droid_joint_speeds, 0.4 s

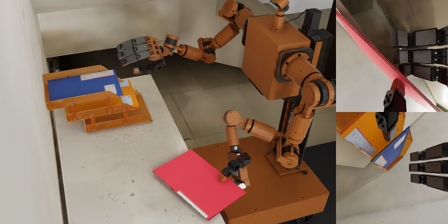R joints 123 -67 -95 -86 -47 -40 37, 667 -280 264, 75 -27 -60, -57 17 -80, 74, tips -132 -43 139, -176 -128 132, -152 -157 130, -128 -183 116. L joints -92 -95 -61 105 44 -122 -10, 437 366 -5, 98 5 17, 18 -13 -98, 0, tips -139 70 117, -117 87 109, -77 95 95, -47 110 82. Torso joints 473. Base. Head 0 42. Camera 1034 1539 1374, -24 -76 -61, -96 30 0

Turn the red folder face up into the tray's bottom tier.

[0.07, 0.24, -0.01, -0.07, 0.11, 0.16, 0.71, 0.36, 0.000, 0.000, 0.000, 0.000, 0.000, 0.000, 0.000, 0.000, 0.000, 0.000, 0.000, 0.000, -0.03, 0.03, 0.04, 0.04, -0.05, -0.07, -0.01, 1.00, 0.000, 0.000, 0.000, 0.000, 0.000, 0.000, 0.011, -0.011, -0.002, 0.003, -0.003, -0.001, 0.000, 0.000, 0.000, 0.000, 0.00, 0.00]
